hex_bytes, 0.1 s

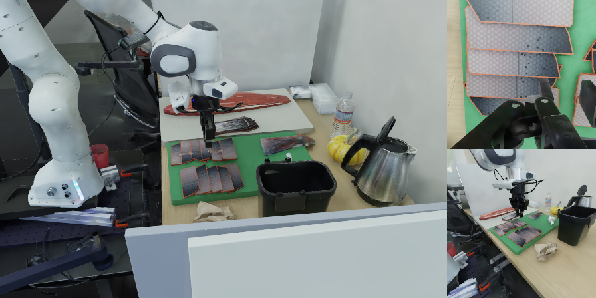R -47 600 898, 0 100 0, -21 0 98, 30. Camera 741, 0 57 82, 100 0 0

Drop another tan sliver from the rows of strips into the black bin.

86088A850800800800A83
